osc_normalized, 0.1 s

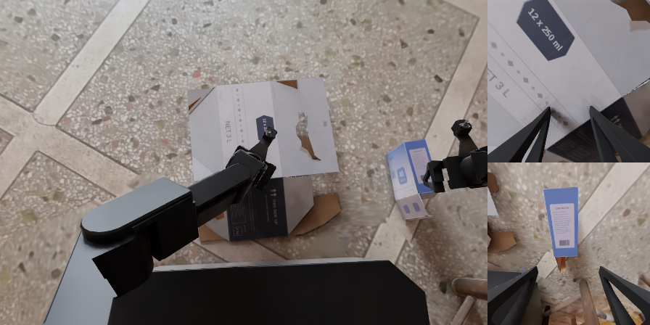R 352 -432 185, 0 0 -100, 7 -100 0, 94. L 428 -4 57, 23 -16 -96, -57 -82 1, 59. Camera 226 64 950, 23 -5 -97, -5 -100 4

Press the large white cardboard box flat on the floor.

[0.000, 0.000, 0.000, 0.000, 0.000, 0.000, -0.90, 0.001, 0.000, -0.024, 0.000, 0.000, 0.000, -0.20]
